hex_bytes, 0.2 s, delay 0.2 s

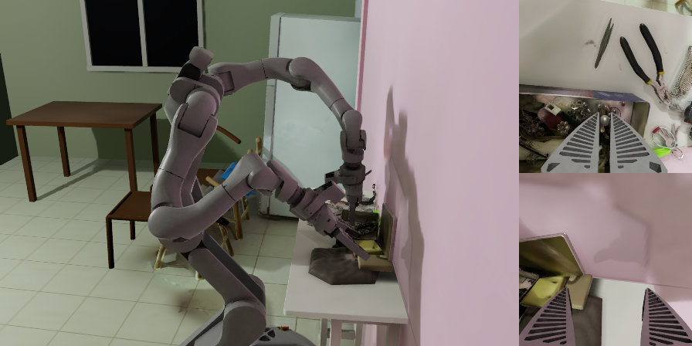R 290 679 1258, 77 63 4, 3 2 -100, 119. L 338 786 1638, 9 98 20, 12 -21 97, 15. Base. Camera 821, 0 34 94, 100 0 0

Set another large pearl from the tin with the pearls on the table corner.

80080080080080080002488F9A17258368227EAE94800800800
